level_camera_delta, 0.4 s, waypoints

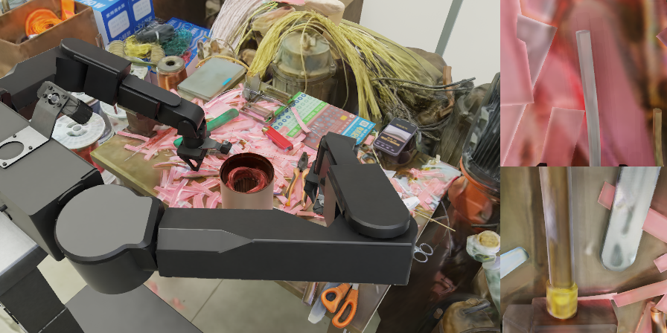R 173 786 621, -1 100 0, -92 -1 39, 58. L -154 916 863, 1 100 -1, -26 0 -97, 27. Camera 930, 0 73 68, 100 0 0

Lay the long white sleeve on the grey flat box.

R500500500500500500501 L499504499500500500499
